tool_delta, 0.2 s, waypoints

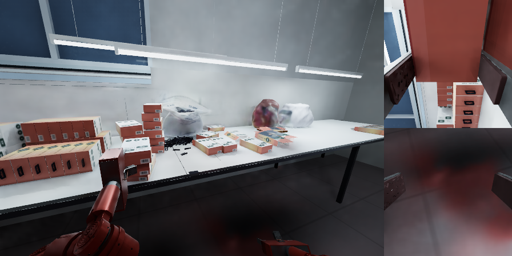R 399 717 520, -1 68 73, 100 1 1, 94. L -261 233 460, -31 0 95, 0 100 0, 54. Base. Camera 383, 0 23 97, 100 -1 0

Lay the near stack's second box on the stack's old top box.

R500500500 L500508500500500500489
